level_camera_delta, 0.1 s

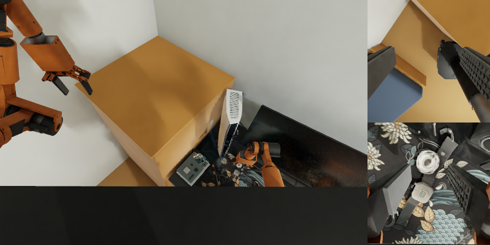R 319 991 345, 9 99 12, 97 -6 -24, 44. L -360 439 405, 1 100 -1, 100 -1 -1, 73. Base. Camera 1039, -1 84 54, 100 1 0

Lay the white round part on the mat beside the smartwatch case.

R500504503500500500501 L500500500500500500500
